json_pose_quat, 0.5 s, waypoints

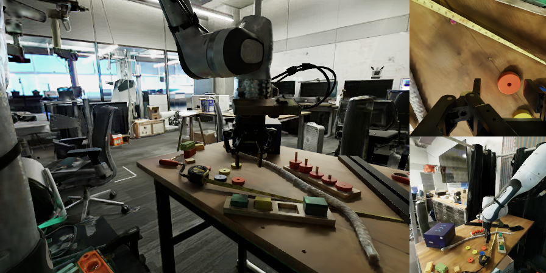R 498 40 66, 1 3 -100, -78 63 0, 50. Camera 62 -300 259, 63 75 -21, 76 -65 -2
{"arm": {"position": [0.498, 0.040, 0.066], "rotation": [0.012, -0.430, 0.903, 0.008], "gripper": 0.050}}

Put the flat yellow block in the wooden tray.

{"arm": {"position": [0.499, 0.249, 0.069], "rotation": [-0.003, -0.541, 0.841, 0.000], "gripper": 0.049}}
